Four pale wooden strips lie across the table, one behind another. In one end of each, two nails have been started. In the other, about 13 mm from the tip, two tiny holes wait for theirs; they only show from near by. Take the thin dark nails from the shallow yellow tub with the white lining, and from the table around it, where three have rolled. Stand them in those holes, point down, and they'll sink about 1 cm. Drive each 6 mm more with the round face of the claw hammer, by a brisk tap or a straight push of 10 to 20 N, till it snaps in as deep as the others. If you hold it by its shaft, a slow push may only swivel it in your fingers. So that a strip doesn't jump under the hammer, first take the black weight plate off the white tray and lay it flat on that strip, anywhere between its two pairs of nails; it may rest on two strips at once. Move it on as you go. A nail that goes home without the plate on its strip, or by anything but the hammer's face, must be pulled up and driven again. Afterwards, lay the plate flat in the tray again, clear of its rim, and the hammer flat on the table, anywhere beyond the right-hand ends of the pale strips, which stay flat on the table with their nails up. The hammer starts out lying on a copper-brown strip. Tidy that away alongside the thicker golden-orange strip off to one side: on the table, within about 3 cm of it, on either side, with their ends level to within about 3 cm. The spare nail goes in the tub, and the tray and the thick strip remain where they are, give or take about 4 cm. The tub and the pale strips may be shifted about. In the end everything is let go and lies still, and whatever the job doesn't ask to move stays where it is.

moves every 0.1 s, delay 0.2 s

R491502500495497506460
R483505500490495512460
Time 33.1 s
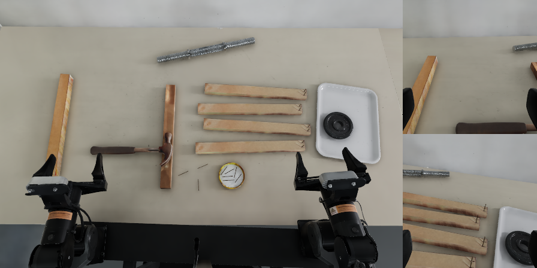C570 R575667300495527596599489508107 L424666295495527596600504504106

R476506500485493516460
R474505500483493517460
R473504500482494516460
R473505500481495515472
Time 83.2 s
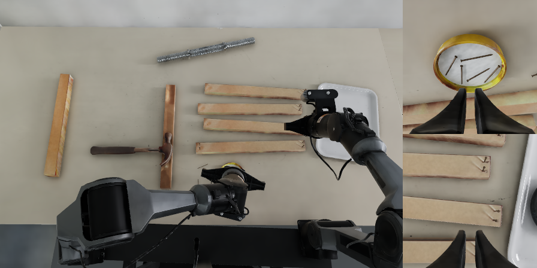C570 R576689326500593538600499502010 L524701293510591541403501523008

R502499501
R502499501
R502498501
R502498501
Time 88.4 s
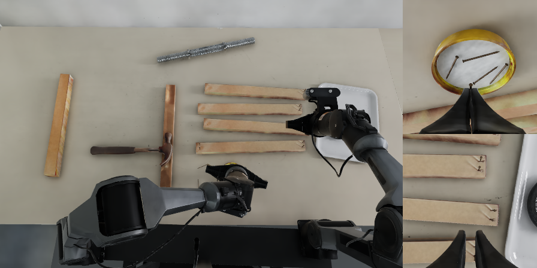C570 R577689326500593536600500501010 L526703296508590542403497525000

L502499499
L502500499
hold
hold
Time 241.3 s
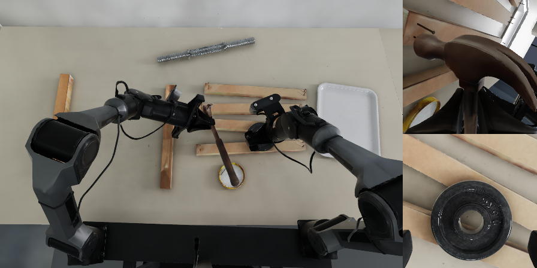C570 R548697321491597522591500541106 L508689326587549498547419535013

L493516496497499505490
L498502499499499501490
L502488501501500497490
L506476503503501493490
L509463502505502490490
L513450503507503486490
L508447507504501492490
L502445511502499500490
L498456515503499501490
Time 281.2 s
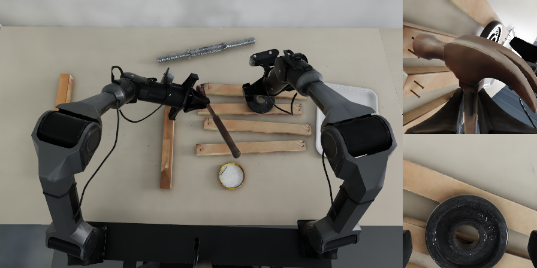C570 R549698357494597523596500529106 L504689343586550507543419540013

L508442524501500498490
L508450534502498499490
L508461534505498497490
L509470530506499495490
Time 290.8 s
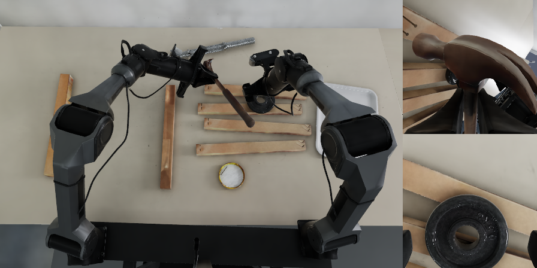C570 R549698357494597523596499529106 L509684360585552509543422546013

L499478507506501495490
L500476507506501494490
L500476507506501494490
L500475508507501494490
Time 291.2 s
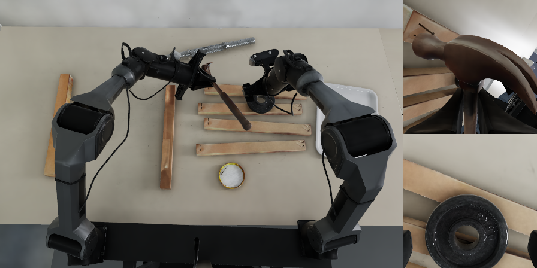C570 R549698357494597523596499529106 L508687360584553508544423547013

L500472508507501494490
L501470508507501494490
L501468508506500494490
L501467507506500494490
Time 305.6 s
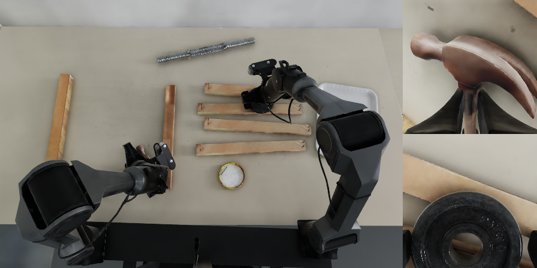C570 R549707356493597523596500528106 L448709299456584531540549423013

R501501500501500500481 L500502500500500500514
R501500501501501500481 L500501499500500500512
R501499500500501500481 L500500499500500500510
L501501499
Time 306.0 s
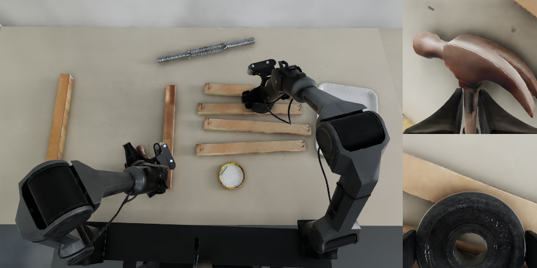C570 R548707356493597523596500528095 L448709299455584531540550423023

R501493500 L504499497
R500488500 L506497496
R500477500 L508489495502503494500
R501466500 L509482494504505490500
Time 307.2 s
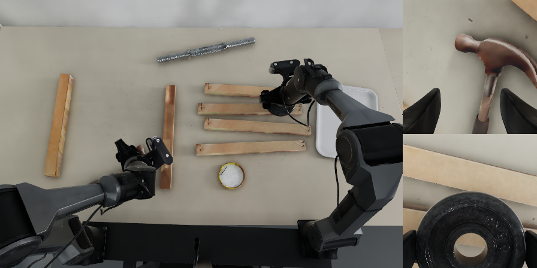C570 R565700349497598520599501513095 L451696301469586540552551431055

R542480502507511500490 L515497506500491488500
R543481502507512500490 L516497507500490488500
R544483502507513499490 L516497508501490487500
R542484502507512499490 L516497508501490487500
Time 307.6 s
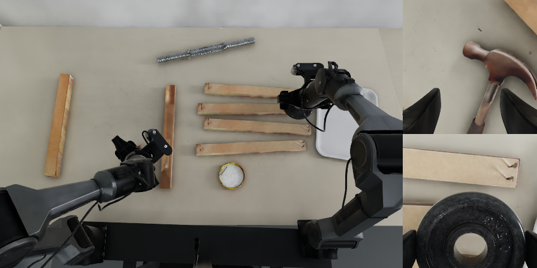C570 R578698346500598521600500499095 L453694303472588538564547439055

R543486501506512499490 L516497509500490487500
R544488501506513499490 L518497510500490487500
R543489501506513499490 L518498509500490488500
R544491501506513499490 L518499510499490488500
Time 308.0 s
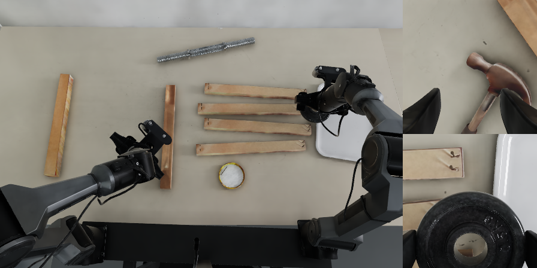C570 R591699343503598521599500485095 L455691306477590537575541448055

R545493501505513499490 L518501511499490488500
R543495501504512499490 L517502511498490489500
R543499500503512499490 L518504511498490489500
R544500501503512499490 L519504512498489489500
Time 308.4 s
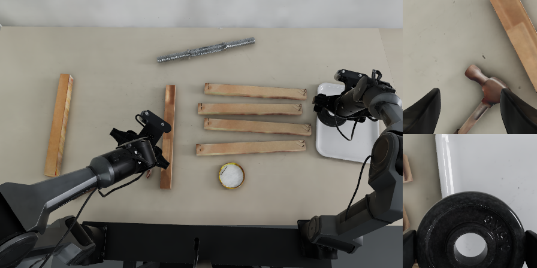C570 R604700340506598521596500471095 L458689310481592535584534458055

R544499503504512498490 L518505512498490489500
R532502508505508498490 L520506515498488488500
R520506511506504497490 L522508518497486487500
R511507513506501497490 L525510521497485486500
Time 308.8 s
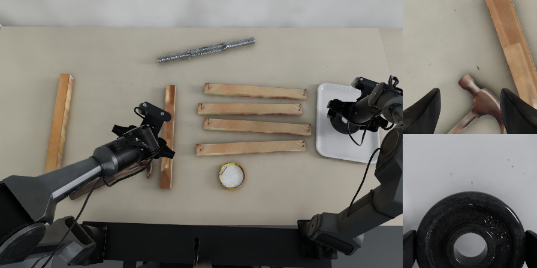C570 R615705336508598517591500459095 L461689313484594531591526469055

R508507512506500498490 L525512522496484486500
R506506510505500498490 L525515521496485487500
R506503509504500498490 L523517520496487488500
R507499509504501498490 L520516516497490490500
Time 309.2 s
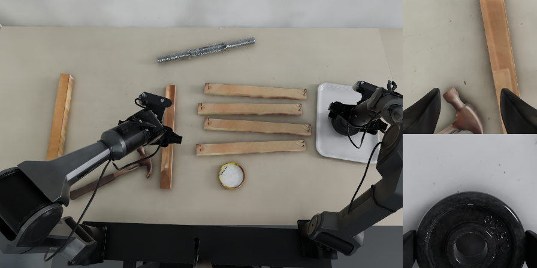C570 R616711337508598519591500458095 L466691320490596525598514485055

R505499507503501499490 L517516513498492492500
R505499506 L515515510499494493500
R505500506 L513515509500496494500
R505500506 L512514508500496494500
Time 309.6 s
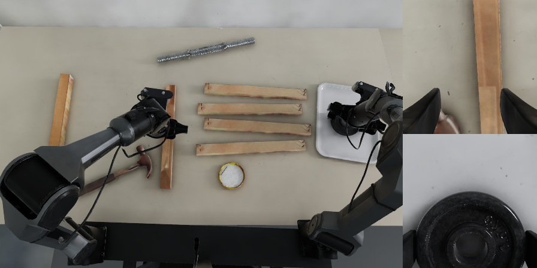C570 R617712338509597520591500458095 L469695323493598520599509494055

R505501506 L512513508500497494500
R505502505 L512512509500497494500
R504502505 L512512509500497495500
R504502505 L511511508500498495500
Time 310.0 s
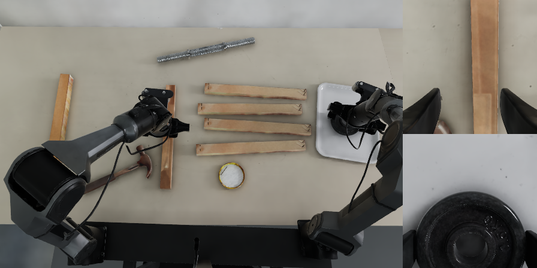C570 R617712339509597521591500458095 L470697324495598519600506498055

R504502504 L509508506501498496500
R504502504 L509506505501499496500
R504502503 L508506505501499496500
R503502503 L508506504501500496500
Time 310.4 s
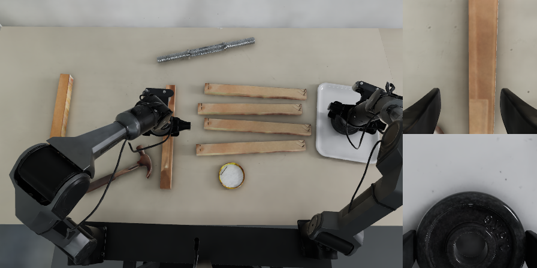C570 R617712339510597522591500458095 L471699325495598518600505500055

R503502503 L508506504501500497500
R503502503 L507504503
R503502503 L504502502
R503502503 L502501501
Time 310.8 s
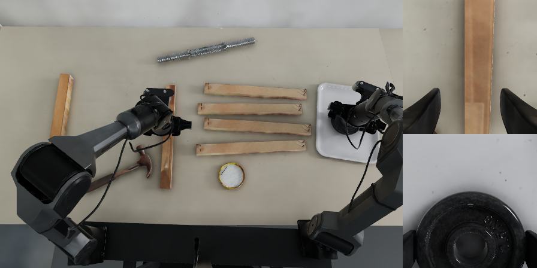C570 R617712339510597522591500458095 L472700326497598518600503500055

R503502503
R503502503
R503502503
R503502502
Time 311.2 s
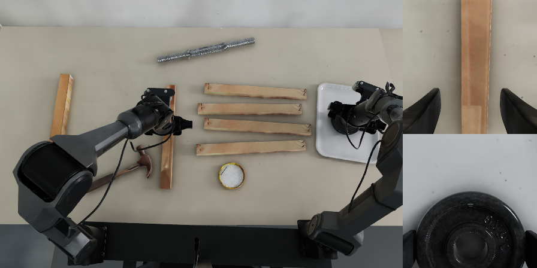C570 R617712339510597522591500458095 L473700326498598519600502500055

R503502503501500499514 L502509499
R503502503501500499513 L504518499
R503501502501500500510 L503523499
L501525497
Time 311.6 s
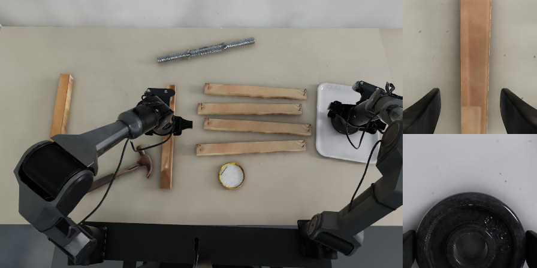C570 R618712340511597524591500458106 L473702327498598519600502501055

R500495498 L499521497
R500488498 L498517497
R500484498 L498510497
R500481498 L498505497
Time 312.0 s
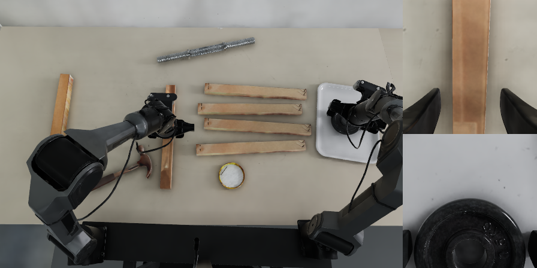C570 R618712340510597523591501458106 L474709327499598518600501502055

R501478500 L498503497
R501478501 L498502496
R501479501 L498502496
R501480501 L498502497
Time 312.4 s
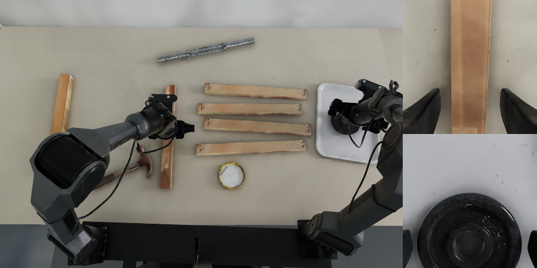C570 R618709339509597522591501458106 L474710327499598519600501502055

R501480501 L498502497
R501482501 L499501498
R501485501
R501488501
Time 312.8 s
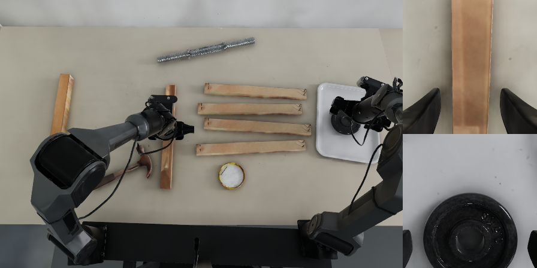C570 R618706340509597522591501458106 L474710326498598518600502501055

R501489501
R501489501
R501489501
R501491501
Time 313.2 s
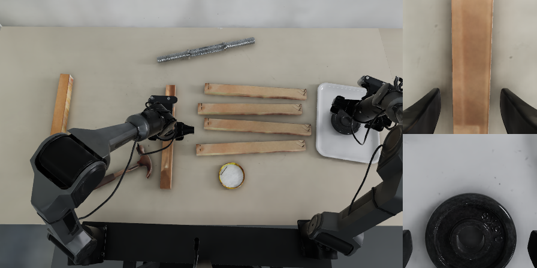C570 R618705340509597522591501458106 L474710326498598518600502501055

R501495500
R500498500
hold
hold
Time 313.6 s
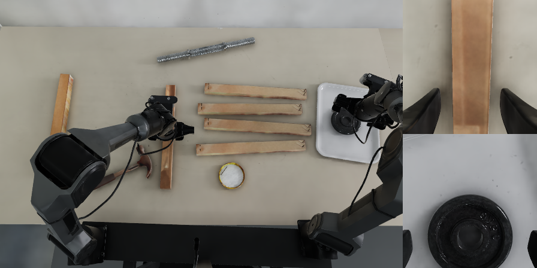C570 R618703340509597523591501458106 L474710326498598518600502501055

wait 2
R486495497499495500460 L500500500500501499460
R472491494499490500460 L500500500500501499460
R461489490499486501460 L500500501501500499473
R454492487498483501464 L500499501501500500486
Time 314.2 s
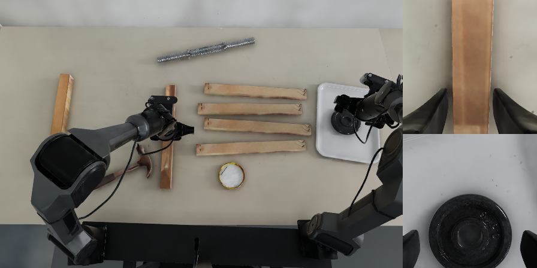C570 R616700340509597524592501460072 L474710326498598519600502500030

R453493486498482502477 L500499501500500500486
R453493487498482502492 L500499501500500499486
R453494487498482502500
R453494486498482502500 L500498501
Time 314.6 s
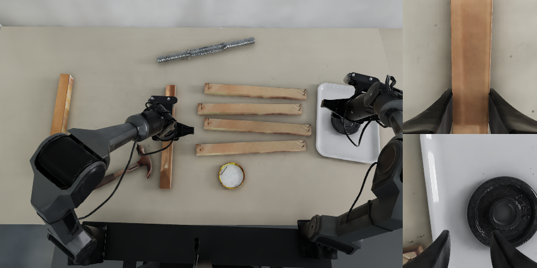C570 R602696337505597525598501479037 L474710326498598519600502500030

R456495486498483502500 L500498500
R456496486499482502500 L500493500
R455496486499481502500 L500489500
R459497487499482502500 L500487500
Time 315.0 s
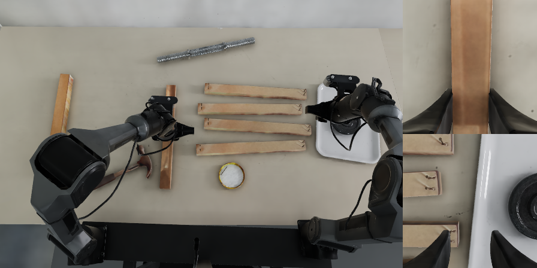C570 R589692334499597525600501498037 L474710326499598519600502499030

R459497487498482502500 L500483500
R457497486498481502500 L500479501
R462499487498483502500 L501480502
R461499486498482502500 L498478503
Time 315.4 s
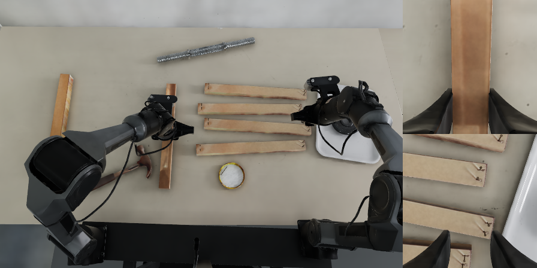C570 R576689331493597525598502518037 L474706325499598519600501499030

R458499486499481502500 L495476503
R464500487499483502500 L494478503
R462500486498482502500 L490477505
R460500485498481502500 L485476505
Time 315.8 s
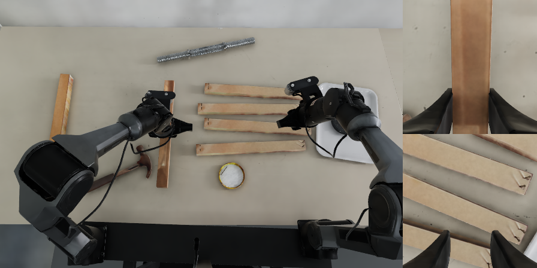C570 R564687329487596524593503538037 L472701325499598519600501499030

R465500487498484501500 L486478505
R463499488499483502500 L481483505
R460498489499481502500 L476488505
R465497491499483502500 L478491504
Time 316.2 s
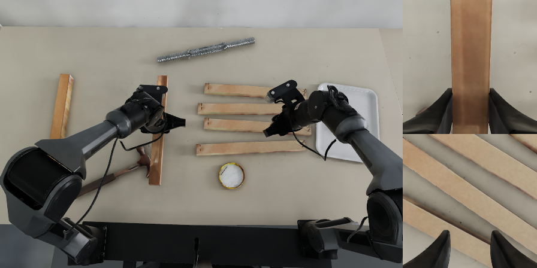C570 R553687325483597519584504554037 L467695326499598518600501499030

R463498491499482502500 L474494503499499501490
R460500489498481502500 L472495503
R464502490498483502500 L476496502
R462502489497483502500 L474497502498500500490
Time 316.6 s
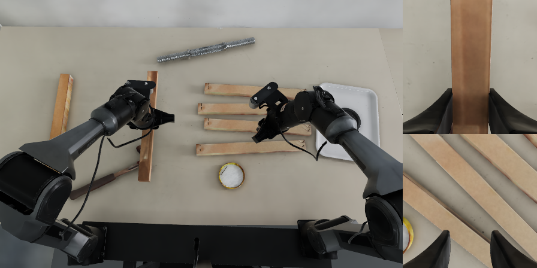C570 R542685323477596516571505570037 L459693328499598519600501500030

R459503488497482502500 L472497502
R464503490498483501500 L475497502
R462504488498482502500 L474497502499499500490
R459504488498482502500 L473497502
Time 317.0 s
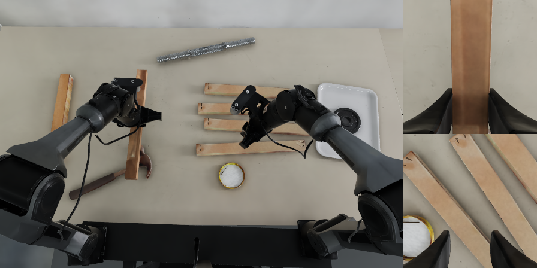C570 R530684320473596510557507582037 L450693329499598518600501500030

R462504489497483502500 L476497502
R460504488497483502500 L475498503500499499490
R458505487497482502500 L474498503
R461505487498483502500 L476498504
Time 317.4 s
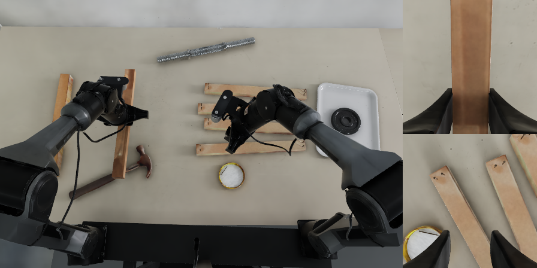C570 R518684318470595505541508591037 L441693330499599517600501500030

R459506486498482502500 L476498505501499499490
R457506486498482502500 L475498505
R458507486498483502500 L476499505501498499490
R457508485498483503500 L475500505
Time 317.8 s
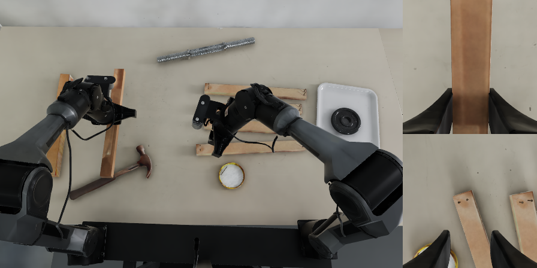C570 R505685315468595499522509597037 L433693331499599516600501501030

R457508485498483503500 L476500505
R456508485498482503500 L475501506
R455509485498483504500 L475502507
R455510485498483504500 L475502508
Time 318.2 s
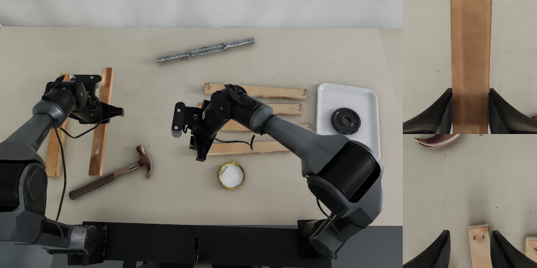C570 R491686311465594493504509600037 L424693331499599516600500503030

R455510485499483504500 L475501509
R455510484499483504500 L475501510502499500490
R455511483499483505500 L474501510
R456511483499484505500 L474501510
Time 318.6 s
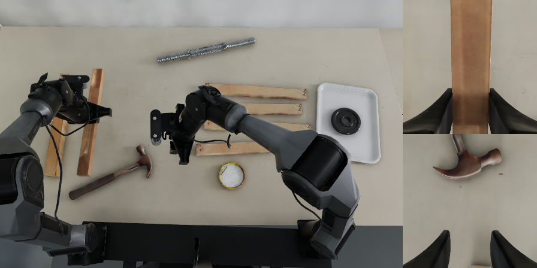C570 R477688308463592487485508599037 L416694332500599516600500503030

R456512484500484506500 L475503510
R457512484500485506500 L477504509
R461512485500486505500 L480505509
R471510486499489504500 L485503508
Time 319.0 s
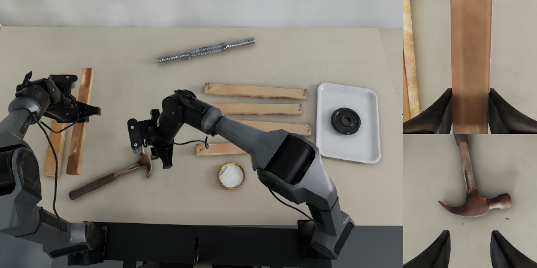C570 R463691305460590482468505595037 L408696333500599516600500503030

R478513487499492503500 L487503508
R482515489499494502500 L489502508
R483515490499495502500 L490503507
R485514491499495502500 L491502507502500500490
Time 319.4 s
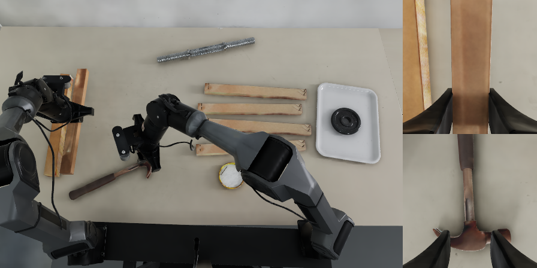C570 R455693303459589479459503591037 L403698334500599516600500503030

R488512491499496502500 L493501507
R489511492499497502500 L494501507
R489510493499497502500 L494501507
R488509494499497502500 L494500507
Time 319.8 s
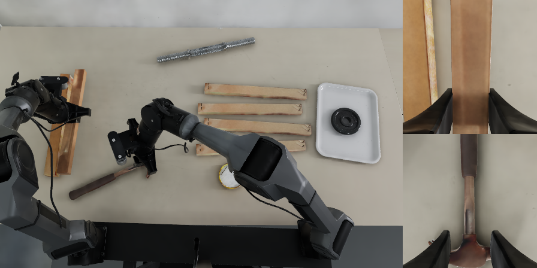C570 R452697301459588477455502590037 L401699334500599516600500502030

R488509494499497502500 L494500507
R491508494 L495500506
R494507493 L496499506
R496506494 L497498506
